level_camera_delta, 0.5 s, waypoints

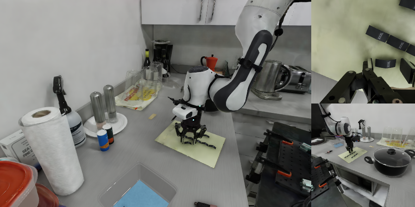R 155 480 528, 0 100 0, 99 0 -14, 48. Camera 495, 1 47 88, 100 -1 0

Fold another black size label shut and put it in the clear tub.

R500500500500500500452
